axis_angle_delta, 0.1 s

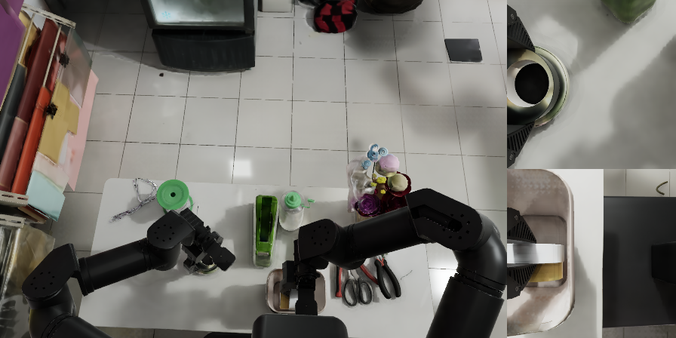R 235 -38 88, -13 0 -99, 0 100 0, 24. L 337 224 28, 0 0 -100, -76 65 0, 81. Camera 70 51 1262, 41 3 -91, 3 -100 -2

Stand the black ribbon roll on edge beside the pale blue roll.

right position: -0.1 1.6 -0.4; rotation: 0.69 0.10 0.71 0.2; gripper: 1.0
left position: -0.1 -0.1 3.0; rotation: -0.99 0.00 0.13 0.3; gripper: 6.5
